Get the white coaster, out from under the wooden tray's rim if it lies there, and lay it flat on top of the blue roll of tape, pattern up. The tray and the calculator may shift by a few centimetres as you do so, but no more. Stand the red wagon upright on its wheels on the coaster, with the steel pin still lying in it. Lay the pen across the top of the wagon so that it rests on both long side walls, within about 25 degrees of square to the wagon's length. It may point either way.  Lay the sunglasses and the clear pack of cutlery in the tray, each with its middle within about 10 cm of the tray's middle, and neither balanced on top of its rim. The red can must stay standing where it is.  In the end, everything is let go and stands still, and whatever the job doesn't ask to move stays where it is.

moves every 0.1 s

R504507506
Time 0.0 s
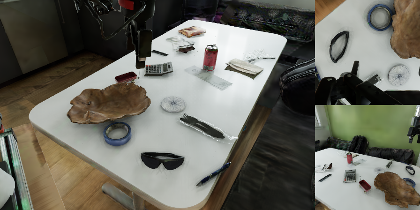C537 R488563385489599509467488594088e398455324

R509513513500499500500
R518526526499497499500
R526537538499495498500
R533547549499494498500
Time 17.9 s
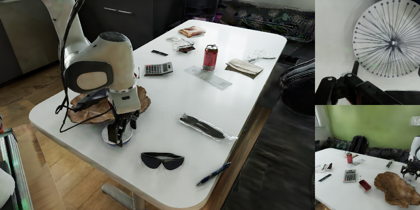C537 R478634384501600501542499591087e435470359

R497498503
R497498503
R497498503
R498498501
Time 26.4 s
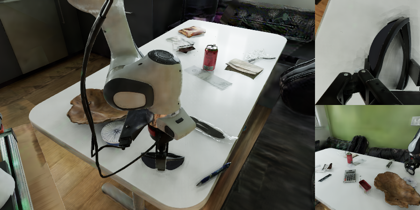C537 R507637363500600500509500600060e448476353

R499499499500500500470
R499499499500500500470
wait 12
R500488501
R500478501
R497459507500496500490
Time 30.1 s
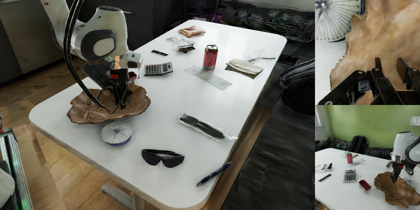C537 R468628420498600501433498575030e428471366

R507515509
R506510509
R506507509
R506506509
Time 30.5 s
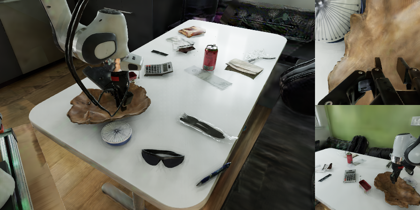C537 R468629421498600500433498574030e429472367

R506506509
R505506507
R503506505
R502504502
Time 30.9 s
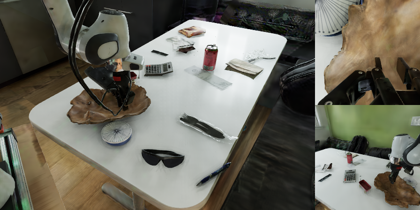C537 R470630422499600500432499573030e430473368

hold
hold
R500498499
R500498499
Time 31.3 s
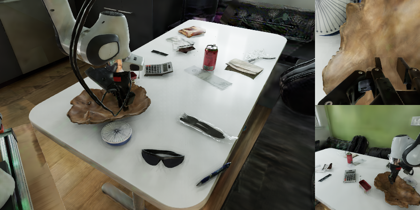C537 R470631423499600500433500574030e430474369

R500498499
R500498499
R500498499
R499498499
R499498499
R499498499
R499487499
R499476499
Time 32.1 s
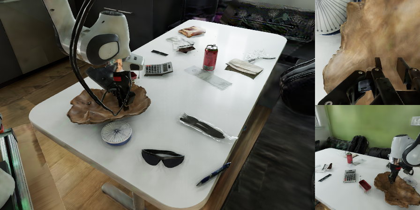C537 R470631423500600500433500574030e430473368

R503459492500504500500
R504445483499508501500
R514445462499516501540
R522450444499522501540
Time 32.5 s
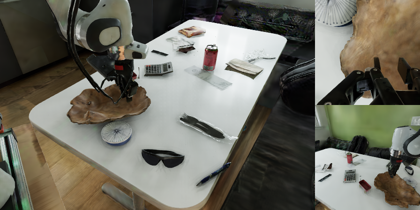C537 R474620422501600501438500578034e426468362

R529466429499528502540
R532481422499531502540
R533491421500534503535
R533497423500535503526
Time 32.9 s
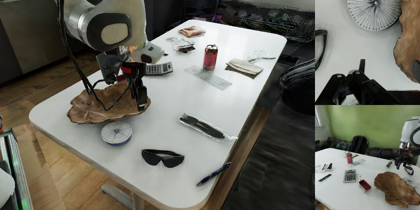C537 R488612399502600500468501595077e424462350

R533499427501535503516
R534499430501534502507
R533499435502531502500
R532499439502528502500
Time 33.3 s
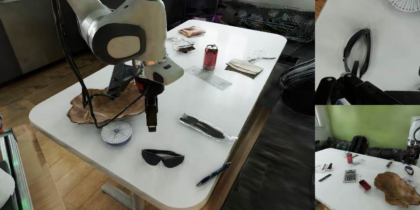C537 R501611377502600499500501600088e427462345

R524499452502521502500
R519500463501515502500
R510501481501509502500
R504502494502506503500
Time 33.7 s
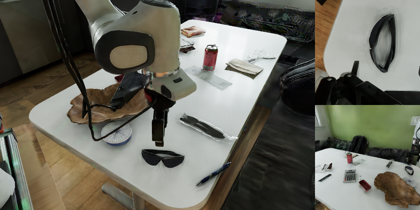C537 R507611365503600499514501599088e429462343

R501502501502503503500
R500502502501502503500
R500502502501501503500
R500503502501501503500
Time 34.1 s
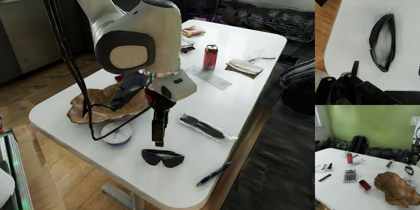C537 R507611365502600500516500599088e429462343

R500503502
R501503501
R501502500
hold
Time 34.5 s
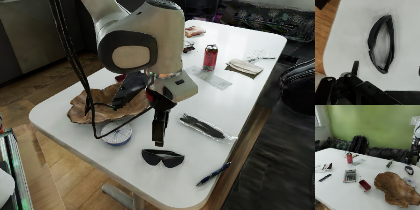C537 R507611365500600500517500598088e430462343

hold
hold
hold
hold
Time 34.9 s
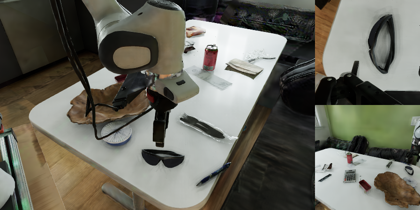C537 R507611365500600500516500599088e430462343

hold
R499510500
R499521500
R500537500
R503549499
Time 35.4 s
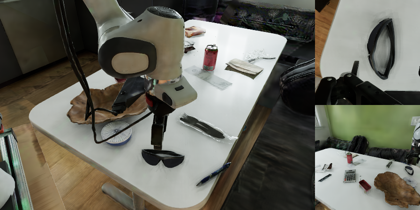C537 R505616366498600501517499599088e433464346

R505551499
R507548498499499498500
R508539499499499497500
R508531499499499497500
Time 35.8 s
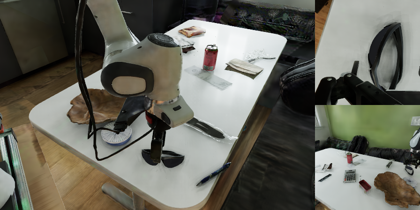C537 R505629365498600501516500599088e442471351

R508523499
R507519500
R507516500
R507516499
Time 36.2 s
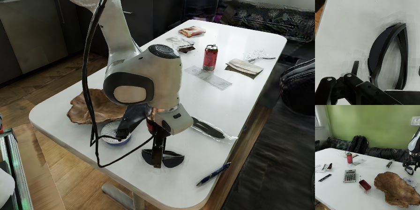C537 R505635366498600500516500599088e447475353

R506513499
R506510498
R506505498
R506500499
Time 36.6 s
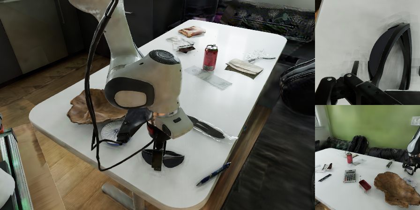C537 R505638365498600500516500599088e449477354

R506498499500500497483
R505498499500500497483
R504499498500500497486
R503499498
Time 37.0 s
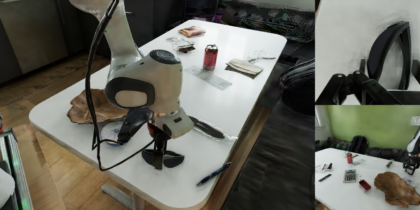C537 R506638366498600500516500599071e449477354

R503499498
R503499498
R502499498
hold
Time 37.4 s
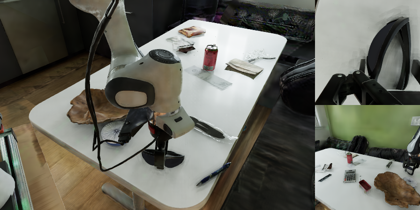C537 R507637366500600501516499599071e449477354

R498500498
R498500499
R498500499
R499500500500500500460
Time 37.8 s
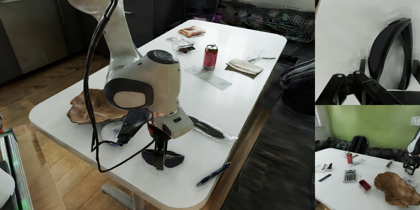C537 R507638365500600500516500599069e449477354

R499499500500500500460
R500499500500500500463
R500499500500500500470
R500499500500500500470
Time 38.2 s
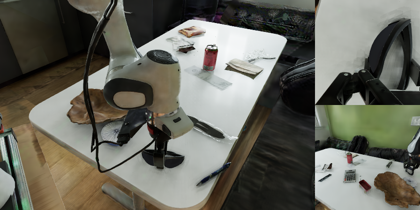C537 R507637365500600500516500599059e449477354

R500499500500500500470
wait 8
R500489500
R500479500
R496462505500496501490
R490447511500492501490
R476445529499484502490
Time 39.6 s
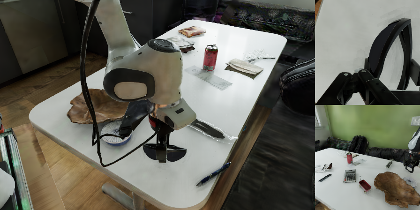C537 R508629367502600501510499599059e443472353

R464449544499478502490
R453465556499473502490
R449479561499470501490
R449490561498468501490
